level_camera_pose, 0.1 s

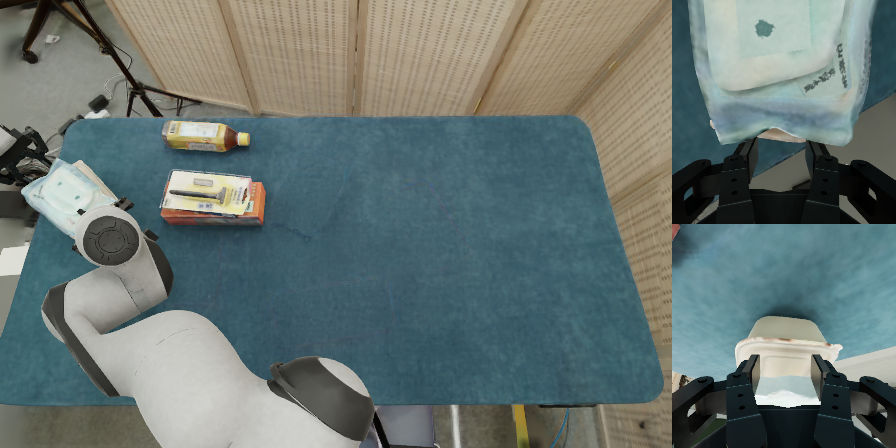R -501 749 305, -55 74 39, -58 0 -82, 42. L -673 742 427, -2 100 3, -57 1 -82, 40. Camera 852, 0 93 37, 100 0 0
R375687326445574539442500418042 L332686357498600503443501418040

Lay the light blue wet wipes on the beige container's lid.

R374689327444573539442500418042 L333687356500600502443501418040
